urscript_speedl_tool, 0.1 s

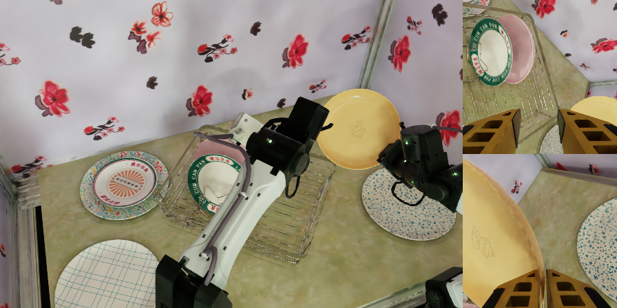R 372 739 681, -5 54 84, 76 57 -32, 3. L 77 631 599, -12 65 75, 54 -59 60, 33. Camera 964, 0 73 68, 100 0 0

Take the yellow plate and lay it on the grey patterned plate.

speedl(in_tool([0.048, 0.089, 0.007, -0.22, -0.11, 0.29]), a=5) # right
rq_move(255) # right
speedl(in_tool([-0.043, -0.003, 0.045, 0.14, 0.14, 0.22]), a=5) # left
rq_move(166) # left
